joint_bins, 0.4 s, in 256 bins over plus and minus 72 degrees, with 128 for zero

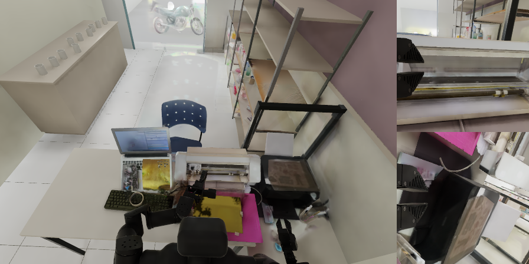R joints 67 -24 -33 -131 -18 8 -2, 294 -499 156, 86 -21 -46, 1 -91 42, 19. L joints -43 25 -77 -111 -46 64 -21, 562 -38 215, 91 -26 -32, -33 -2 -94, 14. Camera -83 18 1293, 69 0 -73, 3 -100 3

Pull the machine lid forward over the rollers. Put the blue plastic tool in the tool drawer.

138 139 113 111 88 169 128 45 133 124 129 148 124 108 165 32
